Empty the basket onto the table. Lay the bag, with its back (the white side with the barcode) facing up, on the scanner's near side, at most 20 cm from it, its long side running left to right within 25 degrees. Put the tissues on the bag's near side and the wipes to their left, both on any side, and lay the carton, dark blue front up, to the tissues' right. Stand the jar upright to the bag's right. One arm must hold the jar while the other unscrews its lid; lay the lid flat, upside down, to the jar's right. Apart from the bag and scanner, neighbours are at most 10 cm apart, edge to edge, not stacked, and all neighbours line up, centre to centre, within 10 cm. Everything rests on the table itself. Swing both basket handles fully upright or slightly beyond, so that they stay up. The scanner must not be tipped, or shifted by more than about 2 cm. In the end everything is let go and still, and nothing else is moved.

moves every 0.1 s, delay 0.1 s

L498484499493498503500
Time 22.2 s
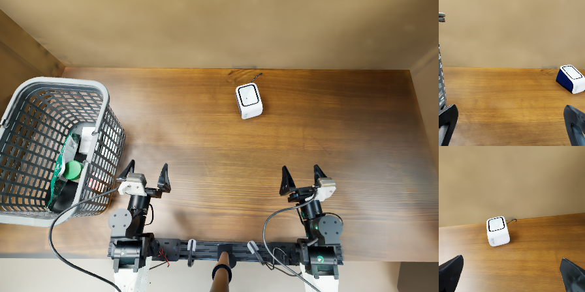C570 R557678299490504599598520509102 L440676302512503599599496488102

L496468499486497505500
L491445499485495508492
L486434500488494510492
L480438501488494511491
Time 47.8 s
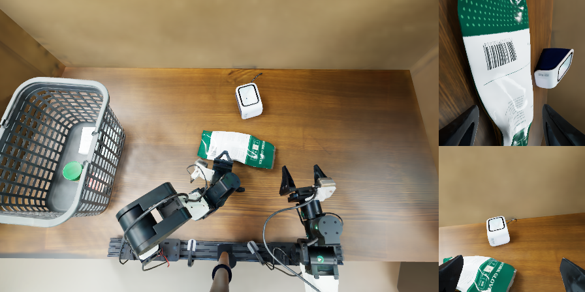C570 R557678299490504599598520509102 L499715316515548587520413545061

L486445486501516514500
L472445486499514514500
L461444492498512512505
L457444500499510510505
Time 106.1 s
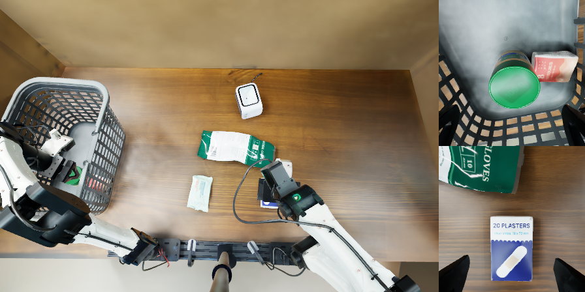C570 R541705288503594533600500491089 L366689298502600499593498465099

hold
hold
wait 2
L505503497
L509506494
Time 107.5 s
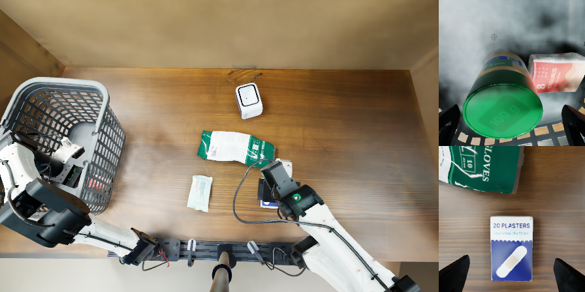C570 R541705288503594533600500491089 L368701295505600496593494465099

L499495501503500503500
L498495502503500503500
L497495503503500503500
L496496504503500502500
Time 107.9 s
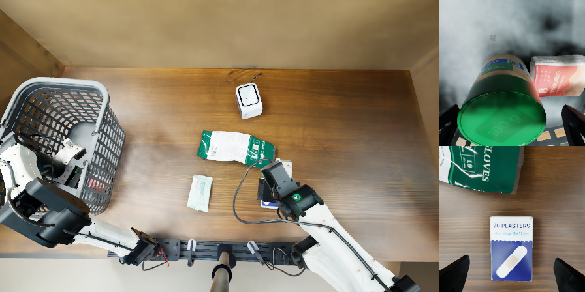C570 R541705288503594533600500491089 L368703295504600497593495464099

L497496503
L497496503
L498496503
L499496503
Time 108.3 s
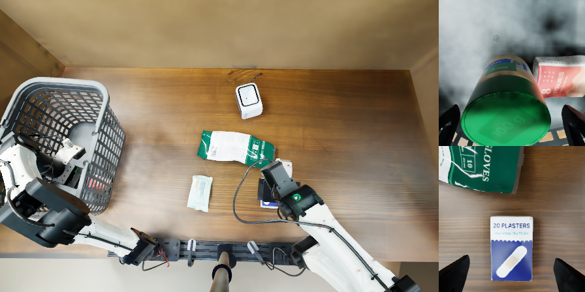C570 R541705288503594533600500491089 L367703296503600497593496464099

L499496503
L499496503
L499496503
L499496503
L499496502
L499496502
L499496502
L500496502
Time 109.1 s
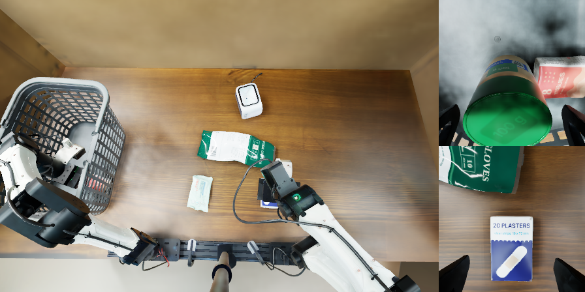C570 R541705288503594533600500491089 L367703296503600498593496464099

L499496502
L499496502
L499497501
L499497501
L499497501
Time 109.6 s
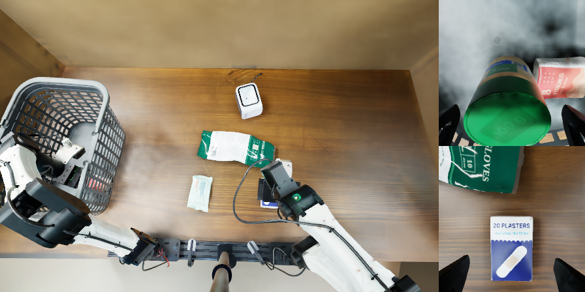C570 R541705288503594533600500491089 L367702296503600499593497464099

hold
hold
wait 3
L500500500499500500460
L500501500499500500460
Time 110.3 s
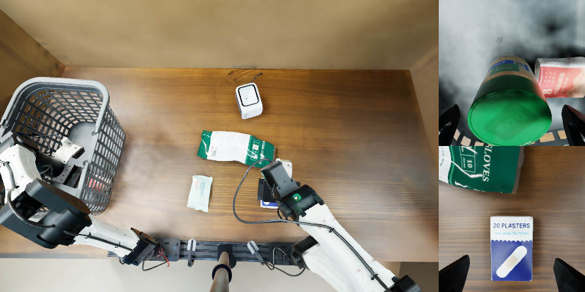C570 R541705288503594533600500491089 L367702296502600499593498464089

L501501500499500500460
L501502500499500500460
L500502500499500500460
L500502499499500500460
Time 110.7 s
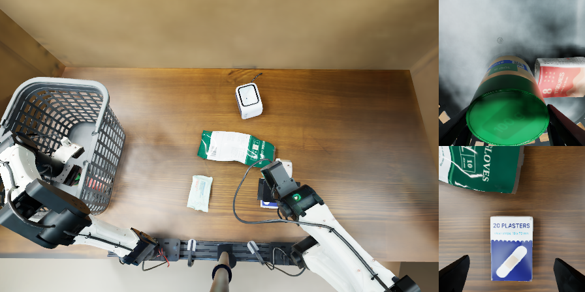C570 R541705288503594533600500491089 L367701296502600499593498464068

hold
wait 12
L500487501
L499472502
L497459506504503504490
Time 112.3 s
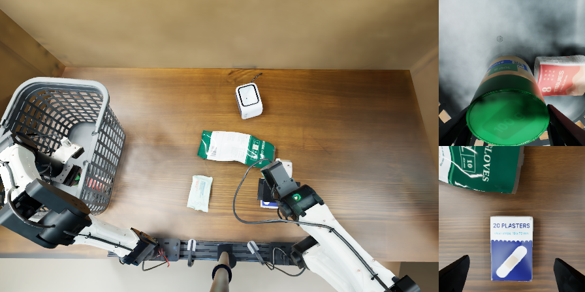C570 R541705288503594533600500491089 L367700296503600498593497464067

L497455509507507507490
L502456507508509507490
L505448509510512510490
L507443512512514511490
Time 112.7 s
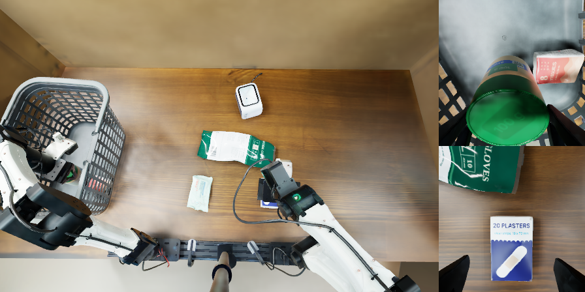C570 R541705288503594533600500491089 L366690297499600501592501461067

L511443512512515511490
L513444512512515510490
L515445512512515509490
L516445513513515509490
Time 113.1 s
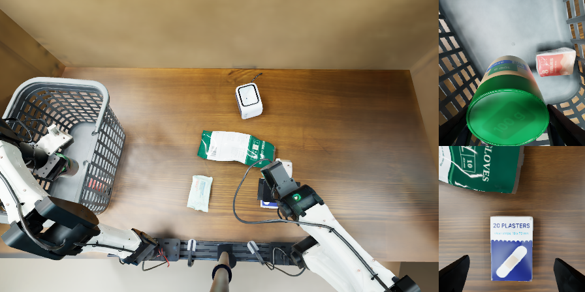C570 R541705288503594533600500491089 L368676300490599511585514450067

L512459510510512507490
L514459510510512507490
L517456510510513507490
L520448512512515508490
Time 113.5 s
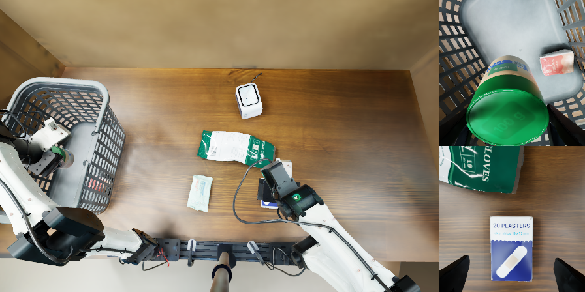C570 R541705288503594533600500491089 L371665303485597520578523442067

L516456509511512507490
L518457508511512507490
L522457509510513507490
L525452511511515508490
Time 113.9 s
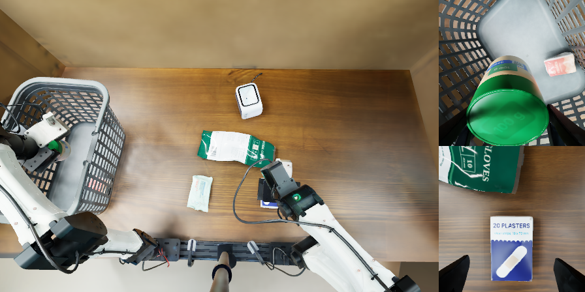C570 R541705288503594533600500491089 L374654305482594528570533437067

L528448511513517509490
L531448510513517510490
L532453509512517509490
L537458509511518508490
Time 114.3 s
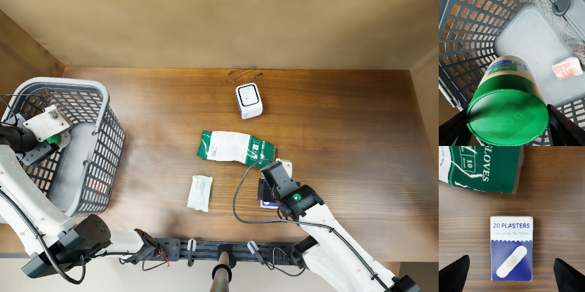C570 R541705288503594533600500491089 L381642309479589540557544431067

L540462508510518507490
L541465507509518507490
R494498503504497501500 L543470506508518506490
R488497506508494502500 L546475505507519505490
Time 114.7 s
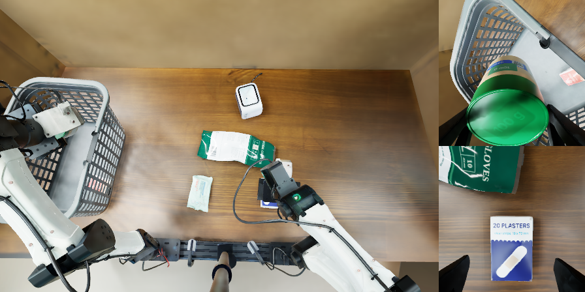C570 R541705288503594533600500491089 L392633313481585549541553426067

R486496508511492503500 L547479505506519505490
R486497506511490502500 L548484503505519504490
R487497506512489501500 L549491502503518503490
R487497505512489501500 L546497500500517503490
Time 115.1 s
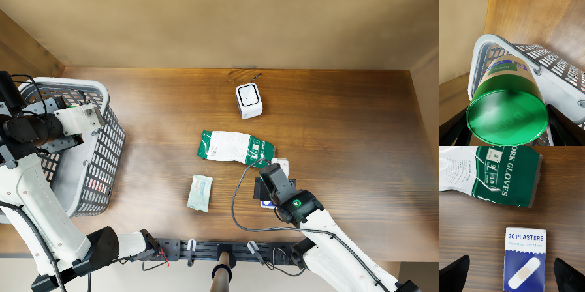C570 R536703291495589544600507498089 L407629316488582556524557421067

R487498505512489500500 L543504501498517502490
R486498505512489500500 L541510500496516502490
R486498505511489500500 L539512499496516502490
R487498505512489500505 L539513499496516502490
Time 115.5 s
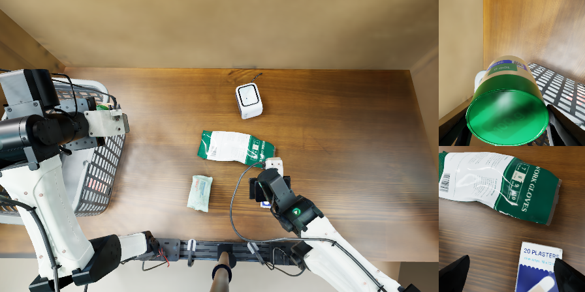C570 R531701295486582556599510509089 L422631317498584554507554416067

R486498505512488500505 L538513499496516502490
R486499504512488499500 L537514500496515502490
R486498504512488499500 L536516500496515501490
R485498504512489500500 L536518500495515501490
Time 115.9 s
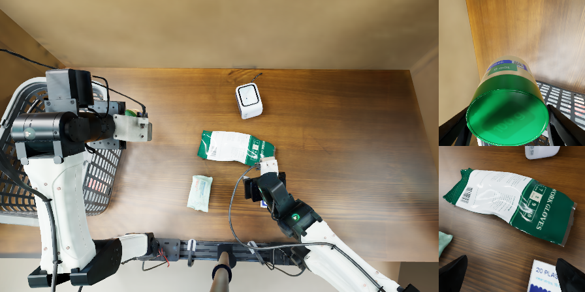C570 R525699298477572566597512521094 L435638318506588547491548413067

R485498503512489500500 L535519500495515501490
R485499502511488500500 L535521502495516501490
R484500502511488499500 L535524503493516501490
R483500501511487499500 L536526503492516501490
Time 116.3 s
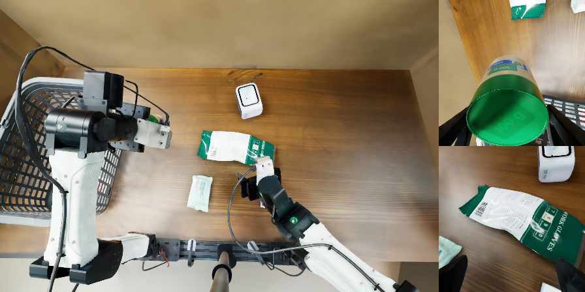C570 R521696301469560574594511531094 L447644318512591541476542413067

R482503500510487499500 L537528504492516500490
R481505499510486499500 L537528503492516500490
R481505499510486499500 L537527502492516499490
R481505498510486498505 L538528501491517498490
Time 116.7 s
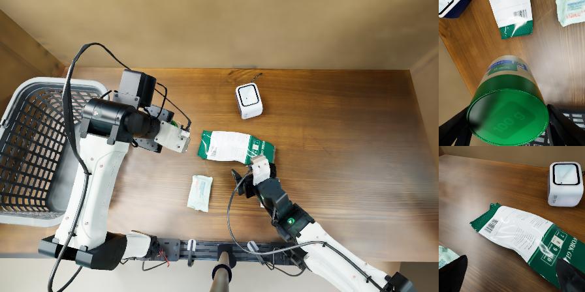C570 R516693305460546579591508541094 L459653319515594531461534414067

R480505498510486498505 L538529501491518498490
R481506498509486498500 L537529500491518498490
R481506498510485498500 L537530499491518498490
R481505498510485498500 L537530498491518497490
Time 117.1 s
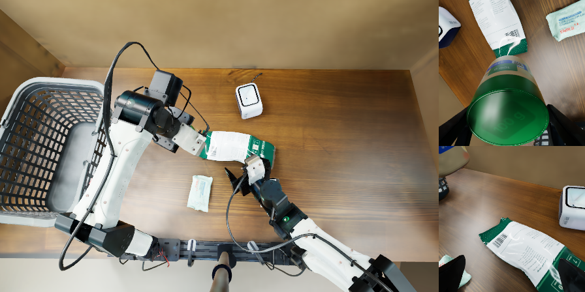C570 R510690307450533580585504552098 L470662320518596519447526419067

R482506498509486498500 L535529498491517497490
R484506499509487498500 L531528497491517497490
R486507499508489498500 L526524497492516497490
R488508498507490498500 L523520497493514497490
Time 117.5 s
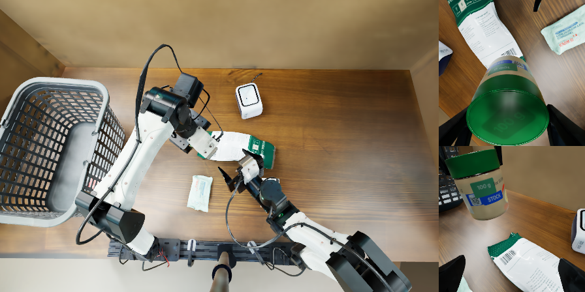C570 R504688309440521577579498562098 L479672320519598507435518426067

R491508498505491498500 L520515498495512497490
R493508498504492497500 L518510498496510496490
R495507497502494497500 L514504499498508496490
R493504498504494498500 L511499499499506496490
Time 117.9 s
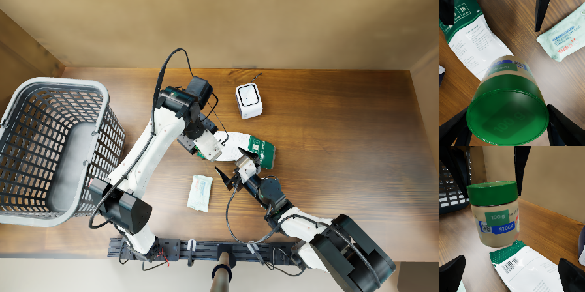C570 R501689310435516574575494566098 L483678320518598499428513432067

R492501500506493500500 L510497500500504496490
R491503501506493500500 L509496500500503496490
R490503501506492499500 L509496500500503496490
R489501502506492499500 L509496500500502496490
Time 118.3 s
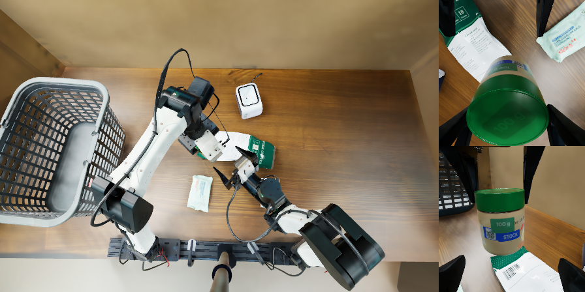C570 R499689310432511572572490569098 L484679320518598498426513434067

R490498503506493500500 L507497499499502496490
R492497502505495500500 L504498499
R494498501503496500500 L502499500
R496498501502497500500
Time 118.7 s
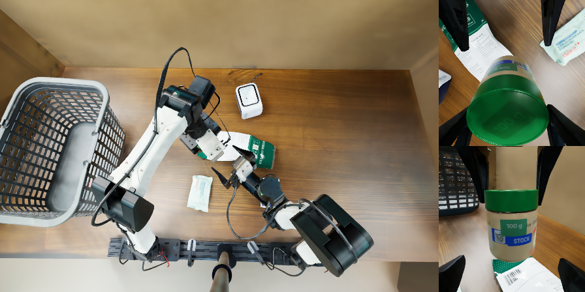C570 R497689310428508569568488572098 L486678320522598498425515435067

R496498502502498500500
R497498502502498500500
R498499501
R499499500
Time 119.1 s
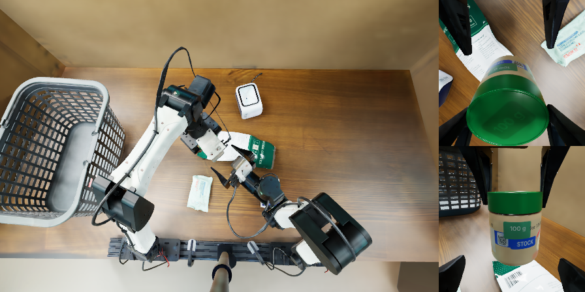C570 R497689311427508568567487573098 L486678320523597498425516436067

hold
hold
hold
hold
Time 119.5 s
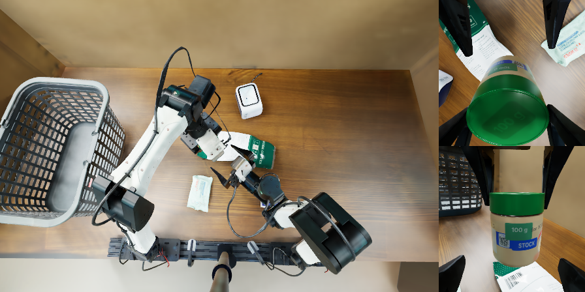C570 R496688311427507568566486574098 L486678320523597498425516436067

R499497505
R498495508
R494497510
R490499510
R488502510
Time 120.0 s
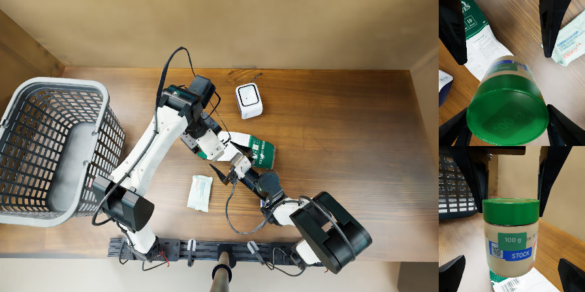C570 R495686314427505568567486573098 L486678320523597498425516436067

R487506509
R491506505
R492505505
R491505503
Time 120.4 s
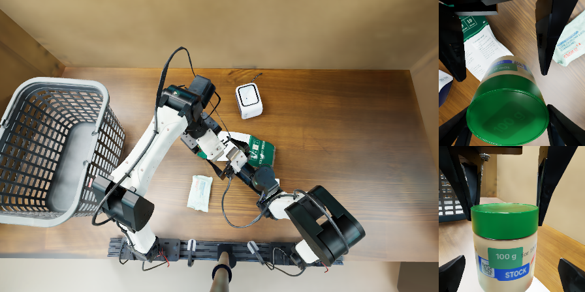C570 R493686318427505568567486573098 L486678320523597498425516436067

R491505504
R491506502
R491506502
R491505502
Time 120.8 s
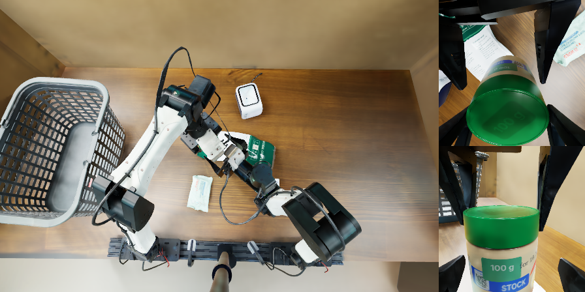C570 R491686320427505568567486573098 L486678320523597498425516436067

R492505502
R494505501
R496505499
R497506498
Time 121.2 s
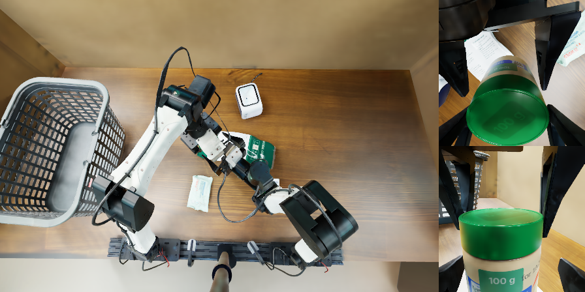C570 R489686321426505567566486574098 L486678320523597498425516436067

R497505498
R497505498
R497505498
R498504499
R500503500
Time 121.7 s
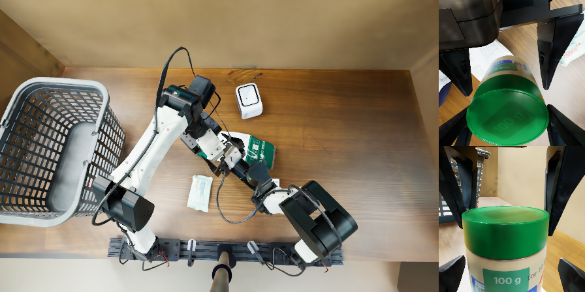C570 R488687320426506567566486574098 L486678320523597498425516436067

hold
hold
hold
hold
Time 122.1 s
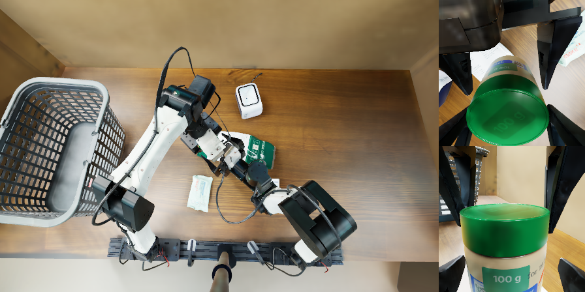C570 R488688321427507568567486573098 L486678320523597498425516436067

R499500499500500500460
R499500499500500500460
R500500500500500500460
R502500502500501500460
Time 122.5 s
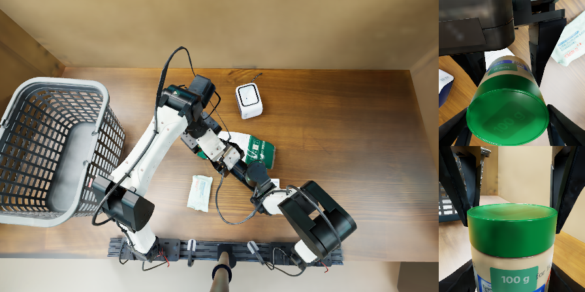C570 R488688320427507567566486574065 L486678320523597498425516436067

R502500502500501500460
R502500502500501500460
R502500501
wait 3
L500501499495479500490
L500501499490457500490
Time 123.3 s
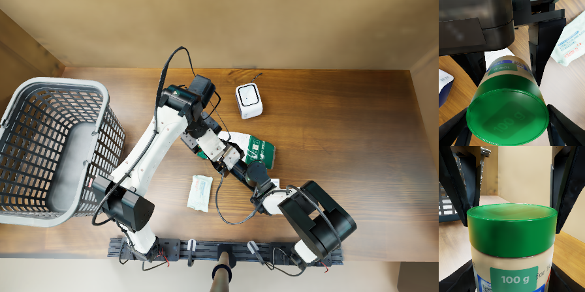C570 R488688320427507567566486574065 L486678320523597498426516435067

L499501499486439500490
L499501499483428500490
L499500500482423500490
L499500500482422500490
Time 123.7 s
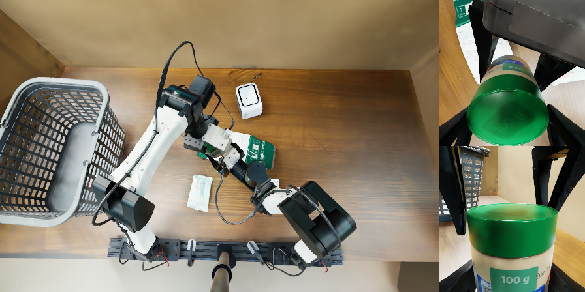C570 R488688320427507568567486573065 L486678320523597498468505405067

L499500500482422500490
L499500501482422500490
L499500501482422500490
L499500501482422500490
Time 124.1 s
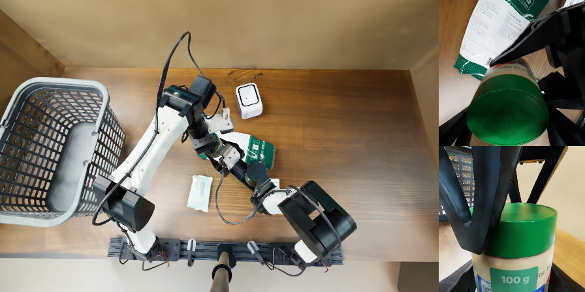C570 R488688320427507568567486573065 L485678319524597498540488409067

L499500501482422500490
L499500502482422500490
R499498499 L499501502482422501490
R498494500 L499501503482422501490
